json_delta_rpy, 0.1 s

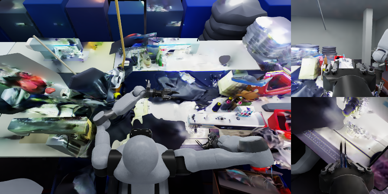R 192 -491 28, 20 17 -97, 64 -77 0, 21. L 484 -266 345, -17 -98 7, -98 17 4, 43. Camera -144 -17 1298, 54 0 -84, -1 -100 0

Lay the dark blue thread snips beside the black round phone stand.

{"right": {"position": {"x": 0.3, "y": 0.1, "z": -2.6}, "grip": 0.10}, "left": {"grip": 0.49}}
